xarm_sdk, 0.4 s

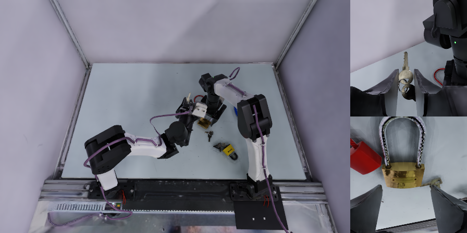R 342 -120 37, -4 -2 -100, -55 -83 4, 69. L 319 -19 240, 96 -21 16, -15 -93 -35, 19. Camera -186 26 966, 51 1 -86, 1 -100 0
right.set_servo_cartesian([342.0, -119.6, 37.2, 177.8, 1.3, -33.5])
right.set_gripper_position(681)
left.set_servo_cartesian([319.0, -18.8, 239.8, -65.4, -67.5, -125.3])
left.set_gripper_position(193)

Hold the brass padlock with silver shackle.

right.set_servo_cartesian([345.6, -118.6, 25.3, 178.9, 0.4, -33.0])
right.set_gripper_position(677)
left.set_servo_cartesian([319.0, -18.7, 239.6, -65.5, -67.5, -125.2])
left.set_gripper_position(0)
